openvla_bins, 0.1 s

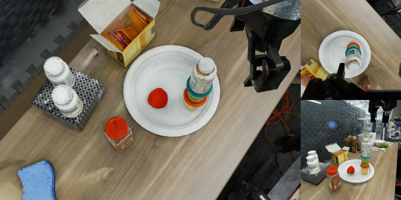R 138 -65 507, 0 33 94, 15 93 -32, 83. Camera 736, 0 -32 -95

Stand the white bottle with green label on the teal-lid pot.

127 128 128 128 128 128 254
